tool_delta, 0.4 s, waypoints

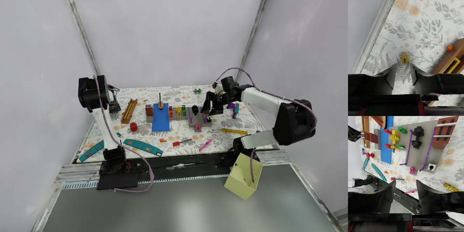R 185 559 630, -55 71 44, 83 51 23, 61. L -427 684 767, -39 72 57, 84 2 55, 44. Camera 707, 0 69 73, 100 0 0

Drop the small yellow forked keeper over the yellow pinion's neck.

R500500500499501499499 L509503512499502501501
